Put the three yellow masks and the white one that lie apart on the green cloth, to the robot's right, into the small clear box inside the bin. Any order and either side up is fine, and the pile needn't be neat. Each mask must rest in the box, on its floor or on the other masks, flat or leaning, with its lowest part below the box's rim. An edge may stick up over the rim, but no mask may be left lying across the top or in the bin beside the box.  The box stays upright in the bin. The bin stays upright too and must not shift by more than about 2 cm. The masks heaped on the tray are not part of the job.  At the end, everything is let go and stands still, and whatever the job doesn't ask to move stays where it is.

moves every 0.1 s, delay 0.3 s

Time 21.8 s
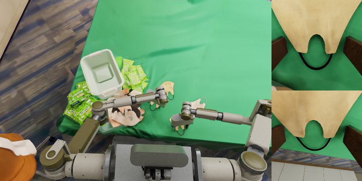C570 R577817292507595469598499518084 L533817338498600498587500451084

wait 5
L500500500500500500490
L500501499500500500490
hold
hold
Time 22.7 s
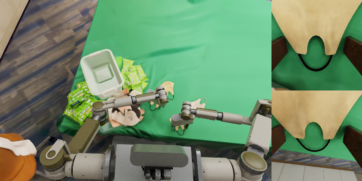C570 R577817293507595470598499518084 L533817338498600498587500451081

R500500500500500500489 L500493500
R500500501500500500489 L500485500
R500500500500500500495 L499471500500502500500
L499458500500504500500
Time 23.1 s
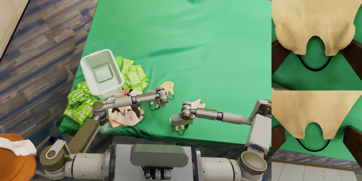C570 R577817293507595470598499518081 L534817338498600498587500451077

R500499500 L496446498501518500500
R499497501499500501500 L493440495502530500500
R482498506503513501500 L484441499502533500500
R466499511508526501500 L476443503502535501500
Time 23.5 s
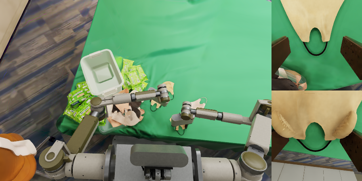C570 R577817293507595470598499518075 L534803336498600497582500443075

R461499512509529500500 L463452509502535501500
R460500512509530499500 L453462514501534500500
R457500512509531498500 L445470519501533501500
R458500511508530497500 L443474520502532501500
